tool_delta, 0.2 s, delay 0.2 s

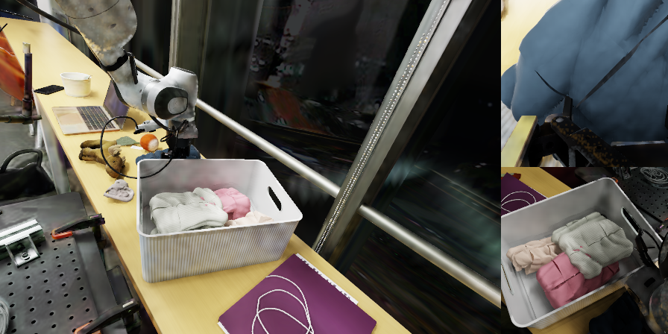R -161 501 739, 0 100 -3, 26 3 96, 80. Camera 548, 11 49 86, 98 -21 0

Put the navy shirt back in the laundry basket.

R500510508497500501501
